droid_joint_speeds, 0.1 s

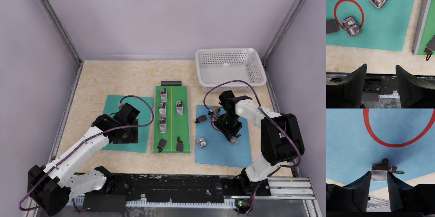R joints 13 94 55 -52 1 -30, 231 -271 27, -3 -1 -100, 68 -73 -2, 33. L joints -34 62 51 -61 -13 -34, 175 206 122, 37 0 -93, 1 -100 1, 55. Camera -157 25 954, 51 3 -86, 1 -100 -3

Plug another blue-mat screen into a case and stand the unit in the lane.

[0.17, -0.32, 0.07, -0.17, -0.09, 0.33, 0.80, 0.00, 0.00, 0.00, 0.00, 0.00, 0.00, 0.37]
